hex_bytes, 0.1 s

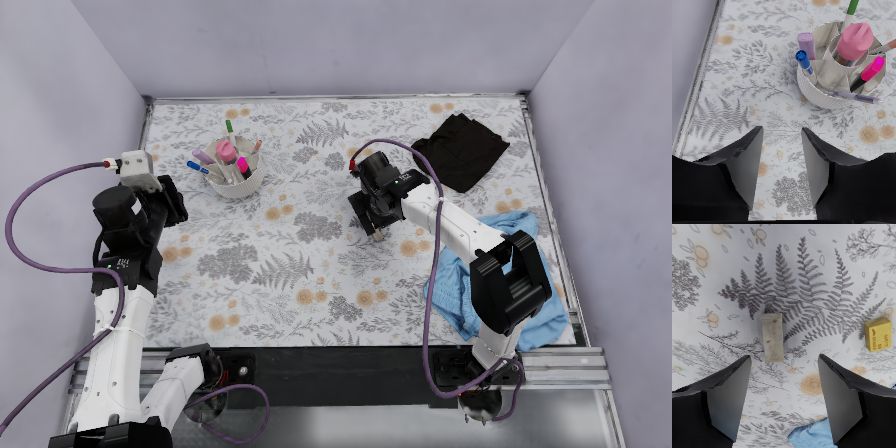R 99 847 337, -14 95 27, 88 0 48, 61. L -356 688 334, -14 46 88, 99 -1 17, 37. Camera 896, -1 93 37, 100 1 0

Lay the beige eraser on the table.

7FE8047FD7F68057FE59980080080080080080098F
